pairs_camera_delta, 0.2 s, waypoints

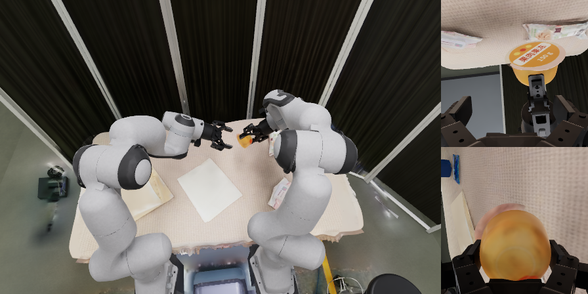R 129 -38 1268, -72 46 52, 68 35 64, 63. L 50 -40 1201, 90 24 36, 4 -87 49, 85. Camera 1203, -3 -56 -83

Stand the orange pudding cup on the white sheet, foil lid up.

R: position x=+0 y=+0 z=+0 grip=-40 | L: position x=+8 y=-17 z=+9 rotation rx=-3.4 ry=-1.2 rz=-5.0
